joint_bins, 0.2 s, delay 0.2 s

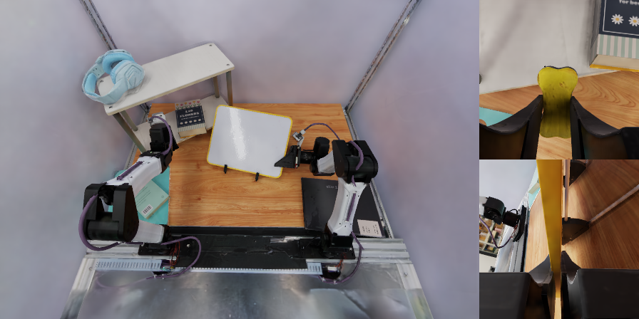R joints -1 126 49 53 -85 34, 345 -142 63, 10 99 -4, 54 -9 -84, 4. L joints -2 83 46 6 -20 -11, 406 341 140, 82 31 -49, 35 -94 0, 23. Camera -113 11 861, 51 2 -86, 2 -100 -1

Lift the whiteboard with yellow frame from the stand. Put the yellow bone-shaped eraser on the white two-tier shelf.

128 128 128 128 128 128 0 133 142 141 127 132 130 54
